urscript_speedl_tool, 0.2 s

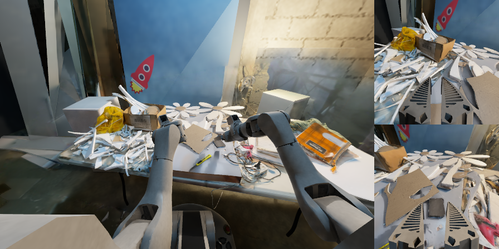R 219 496 668, -19 70 68, 96 0 26, 74. L -156 469 672, -34 57 75, 88 -8 46, 32. Base. Camera 601, 0 51 86, 100 0 0

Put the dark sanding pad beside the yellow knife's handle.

speedl(in_tool([-0.005, 0.005, 0.001, 0.00, -0.02, 0.00]), a=5) # right
rq_move(97) # right
speedl(in_tool([0.000, 0.000, 0.000, 0.00, 0.00, 0.00]), a=5) # left
rq_move(184) # left
set_base([0.000, 0.000, 0.00])
